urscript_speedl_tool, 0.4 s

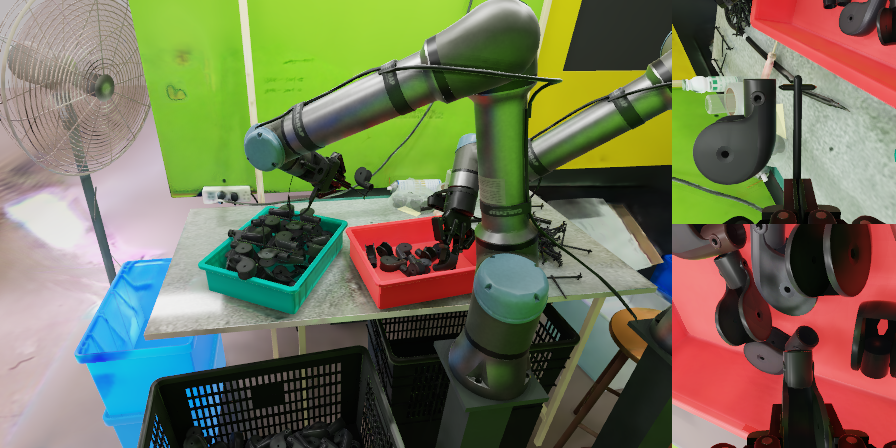R 284 562 820, -24 75 -62, 88 44 18, 26. L 28 448 1003, 64 57 51, -45 82 -36, 5. Camera 644, 0 50 87, 100 -1 0

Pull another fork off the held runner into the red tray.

speedl(in_tool([-0.002, -0.003, -0.054, 0.01, 0.00, 0.00]), a=5) # right
rq_move(116) # right
speedl(in_tool([0.000, 0.000, 0.000, 0.00, 0.00, 0.00]), a=5) # left
rq_move(254) # left
